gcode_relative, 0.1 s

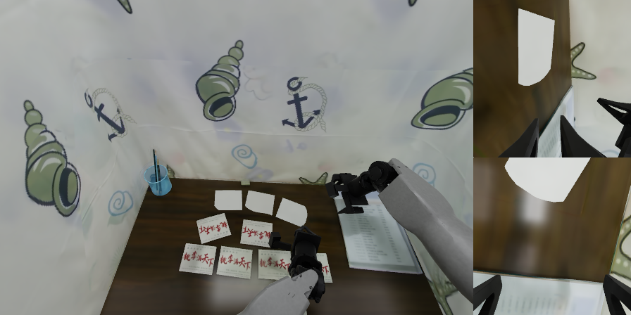R 593 -288 94, 16 31 -94, 97 13 21, 90. L 479 -155 86, 83 -22 -51, 49 -13 86, 19. Base. Camera 160 60 808, 66 0 -75, 1 -100 0

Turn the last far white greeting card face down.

M2
